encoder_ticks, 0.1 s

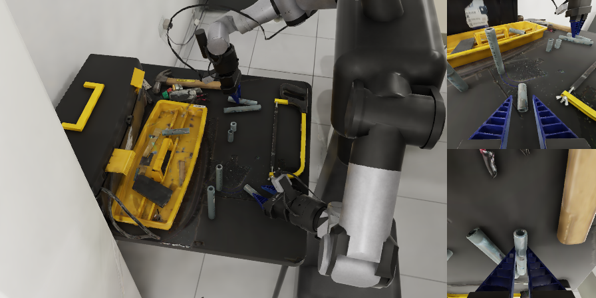R joints -56 -44 67 -47 -84 74 -74, 339 -325 13, -21 2 -98, -6 -100 -1, 19. L joints -7 48 -87 -97 -91 51 -33, 204 84 45, 77 -52 -37, -57 -82 0, 37. Camera 190 763 1080, 11 -62 -78, -98 -19 1
1406,1549,2807,1516,1090,2886,1204,19,1971,2589,1061,941,1007,2626,1674,37

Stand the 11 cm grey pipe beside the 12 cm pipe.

1406,1510,2806,1446,1090,2898,1237,5,1971,2589,1061,941,1007,2626,1674,38
